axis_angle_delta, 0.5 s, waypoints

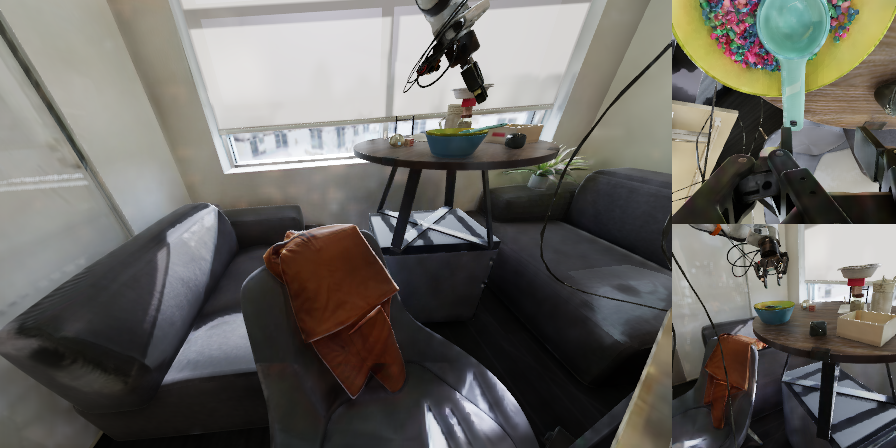R 576 -183 161, -42 -35 -84, 44 -89 15, 49. Camera 175 529 150, 78 -41 -47, -49 -87 -6

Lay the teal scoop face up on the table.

position: -5.2 -1.8 -7.1; rotation: -0.53 0.85 -0.03 14.7; gripper: 5.0
